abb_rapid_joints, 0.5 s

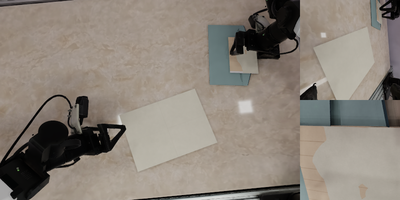R joints 3 136 113 -63 -14 11, 471 -337 25, 4 23 -97, -13 -96 -24, 95. L joints -42 82 35 11 18 -56, 245 103 107, 35 -74 -57, -10 -63 77, 93. Camera 156 -6 752, 25 0 -97, -9 -100 -2
T_ROB_R: MoveAbsJ [2.8,135.9,112.7,-62.7,-14.0,10.6], vmax, fine, tool0;
T_ROB_R: g_MoveTo 94.5;
T_ROB_L: MoveAbsJ [-42.2,81.9,34.6,10.6,18.0,-56.4], vmax, fine, tool0;
T_ROB_L: g_MoveTo 92.6;

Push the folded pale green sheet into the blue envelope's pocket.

T_ROB_R: MoveAbsJ [4.0,136.2,113.8,-63.4,-14.0,10.9], vmax, fine, tool0;
T_ROB_R: g_MoveTo 95.2;
T_ROB_L: g_MoveTo 92.9;
